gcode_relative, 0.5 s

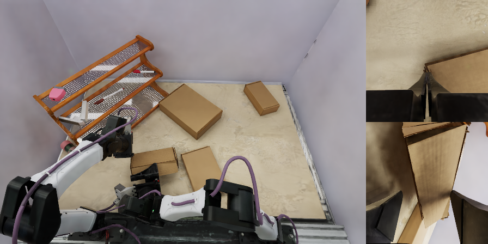R 205 117 57, 88 24 -41, 41 4 91, 74. L 283 223 67, 46 -11 -88, 1 -99 13, 0. Camera -89 -3 856, 56 1 -83, 3 -100 0

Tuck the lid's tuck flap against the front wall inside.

T1 G91 G1 X0.4 Y0.3 Z0.8 A-0.1 B0.0 C-0.1 S62.5
T2 G91 G1 X0.0 Y-0.3 Z0.0
